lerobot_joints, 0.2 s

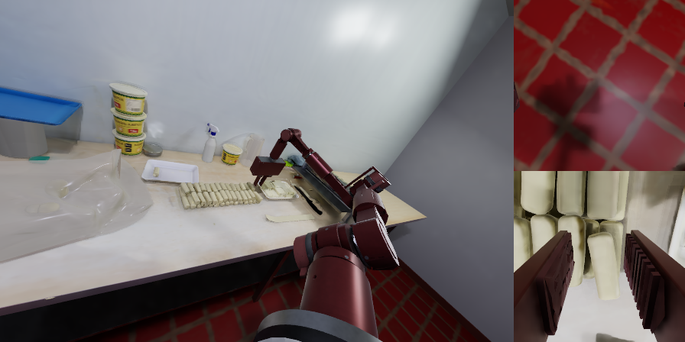R joints 58 -7 -17 -84 81 99 17, 400 -817 102, 13 -8 -99, -53 -85 0, 27. L joints 76 89 -79 -82 10 45 -17, 460 419 -392, 49 2 -87, 2 -100 -1, 92. Base. Head -64 40. Camera 199 -44 555, 26 -86 -44, -84 -42 33
{"right_j1.pos": 58.1, "right_j2.pos": -7.3, "right_j3.pos": -16.7, "right_j4.pos": -83.7, "right_j5.pos": 80.9, "right_j6.pos": 99.0, "right_j7.pos": 17.5, "right_grip.pos": 29, "left_j1.pos": 75.5, "left_j2.pos": 88.5, "left_j3.pos": -78.9, "left_j4.pos": -82.3, "left_j5.pos": 9.5, "left_j6.pos": 45.0, "left_j7.pos": -16.9, "left_grip.pos": 100, "forward.pos": 0.0, "left.pos": 0.0, "turn_left.pos": 0.0, "pan.pos": -63.6, "tilt.pos": 40.1}

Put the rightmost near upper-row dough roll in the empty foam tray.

{"right_j1.pos": 57.8, "right_j2.pos": -7.3, "right_j3.pos": -16.5, "right_j4.pos": -83.7, "right_j5.pos": 80.9, "right_j6.pos": 99.0, "right_j7.pos": 17.4, "right_grip.pos": 30, "left_j1.pos": 75.5, "left_j2.pos": 88.5, "left_j3.pos": -78.9, "left_j4.pos": -82.3, "left_j5.pos": 9.5, "left_j6.pos": 45.0, "left_j7.pos": -16.9, "left_grip.pos": 99, "forward.pos": 0.0, "left.pos": 0.0, "turn_left.pos": 0.0, "pan.pos": -63.7, "tilt.pos": 40.1}
